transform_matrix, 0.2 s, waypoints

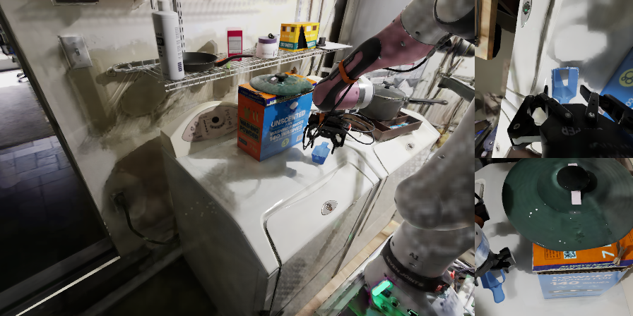R 433 -230 46, 0 -1 -100, 93 38 -1, 80. Camera 1 537 564, 65 -49 -58, -59 -80 2
matrix: -0.377 0.926 -0.004 0.433 0.926 0.377 -0.005 -0.230 -0.004 -0.006 -1.000 0.046; gripper: 0.080

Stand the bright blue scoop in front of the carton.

matrix: -0.379 0.926 0.002 0.434 0.926 0.379 0.003 -0.228 0.002 0.003 -1.000 0.036
